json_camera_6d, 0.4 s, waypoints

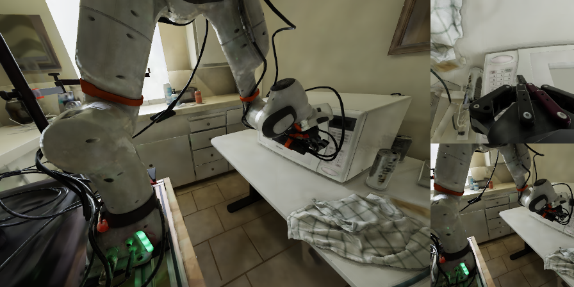R 413 27 613, 63 59 50, -35 -37 86, 0. Camera 469, -9 -91 -41
{"arm": {"position": [0.413, 0.027, 0.613], "rotation": [-0.696, 0.718, 0.025, -0.346, -0.365, 0.864], "gripper": 0.000}}

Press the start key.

{"arm": {"position": [0.453, 0.091, 0.641], "rotation": [-0.693, 0.720, 0.029, -0.336, -0.357, 0.871], "gripper": 0.000}}
